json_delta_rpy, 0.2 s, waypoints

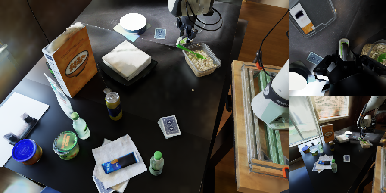R 360 -421 47, 0 0 -100, -65 76 0, 50. Camera 416 534 856, 10 -55 -83, -99 -17 0

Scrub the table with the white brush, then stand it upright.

{"arm": {"position": {"x": -0.4, "y": -0.4, "z": 9.8}, "rotation": {"roll": 0.0, "pitch": 0.2, "yaw": -0.1}, "grip": 0.59}}
